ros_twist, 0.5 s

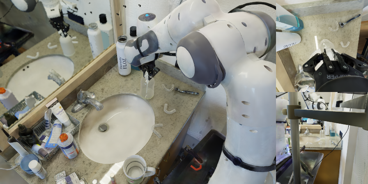R 570 -213 147, 0 -6 -100, -100 -7 0, 28. Camera 56 347 942, 46 -44 -77, -69 -72 0

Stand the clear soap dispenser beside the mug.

twist: {linear: {x: -0.010, y: 0.016, z: 0.073}, angular: {x: -0.01, y: 0.01, z: 0.00}}
gripper: {position: 0.000}
